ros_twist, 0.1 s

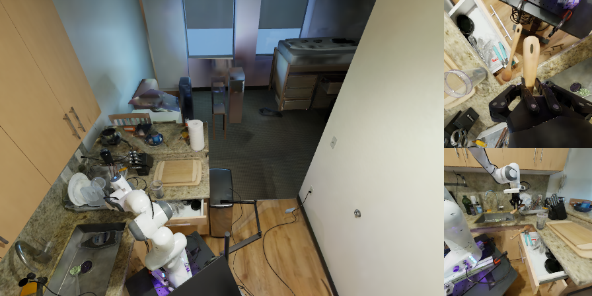R 469 26 185, -2 -7 -100, -37 93 -6, 32. Camera -611 77 1547, 58 -47 -67, -63 -78 0

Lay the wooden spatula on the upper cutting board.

twist: {linear: {x: 0.087, y: -0.278, z: 0.044}, angular: {x: -0.06, y: -0.05, z: -0.04}}
gripper: {position: 0.000}
